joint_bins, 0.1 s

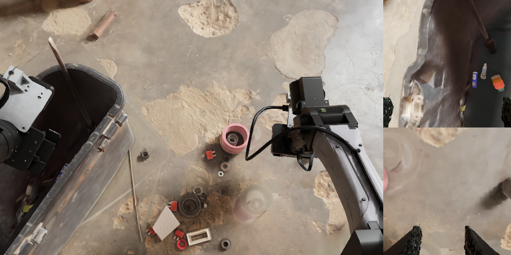R joints -8 92 64 -56 0 9, 294 -271 89, 9 -1 -100, -30 -95 -2, 39. L joints -3 94 116 -81 -6 38, 366 234 337, 52 8 -85, -52 -76 -39, 93. Camera 130 -11 877, 31 -6 -95, -20 -98 0

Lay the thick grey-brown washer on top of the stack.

139 130 129 127 128 136 109 128 128 128 128 128 128 255
